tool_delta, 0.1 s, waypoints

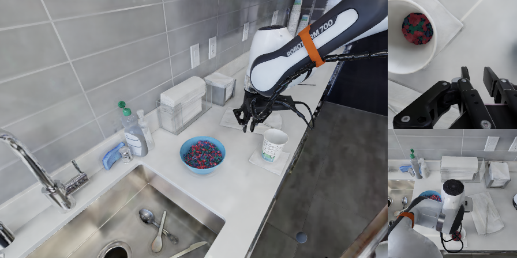R 188 454 548, -2 100 1, -99 -2 -10, 26. Camera 584, -3 63 77, 100 4 0

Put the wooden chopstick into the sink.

R438457510502502473501
